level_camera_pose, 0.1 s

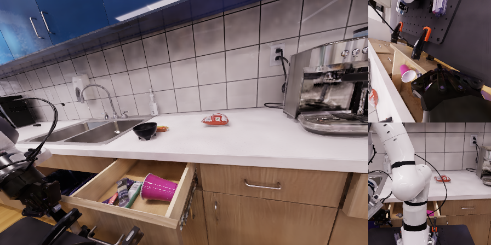R -404 314 271, 62 77 -18, -79 60 -12, 0. Camera 245, -4 30 95, 99 13 0
R399579318562577482421560488000

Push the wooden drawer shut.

R399578318562577482421561488000
